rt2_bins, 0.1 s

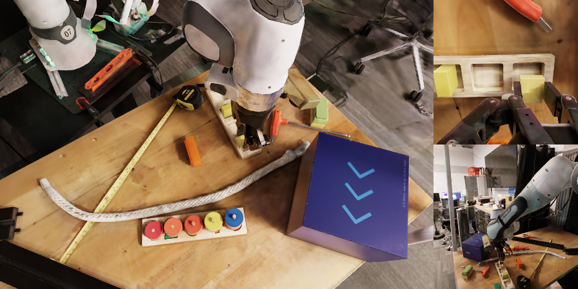R 616 77 43, -1 -2 -100, 90 -44 0, 26. Camera 765 -190 602, -30 34 -89, 75 66 0

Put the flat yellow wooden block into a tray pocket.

0 128 128 128 128 128 128 255
